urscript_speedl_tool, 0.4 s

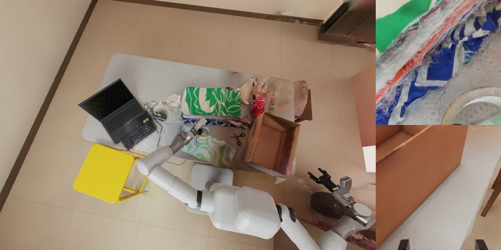R 844 1040 -26, -26 57 78, 95 0 32, 70. L 102 1184 314, 45 77 45, 70 0 -71, 14. Camera 1251, 0 96 28, 100 0 0

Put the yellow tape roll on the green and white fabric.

speedl(in_tool([0.000, 0.000, 0.000, 0.00, 0.00, 0.00]), a=5) # right
rq_move(0) # right
speedl(in_tool([0.049, 0.083, 0.055, -0.10, 0.00, 0.10]), a=5) # left
rq_move(255) # left
